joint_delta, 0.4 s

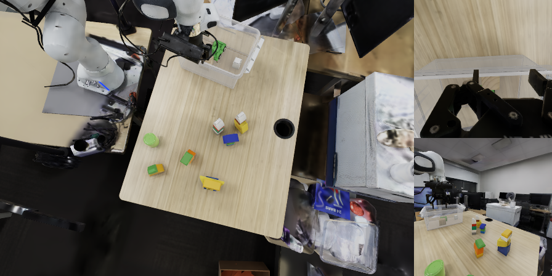R joints 9 -19 -8 -146 0 128 -68, 424 9 179, 0 3 -100, -94 34 1, 77. Camera 531 -458 876, -3 22 -98, 99 12 0

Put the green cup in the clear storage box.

R443457449433445522446499
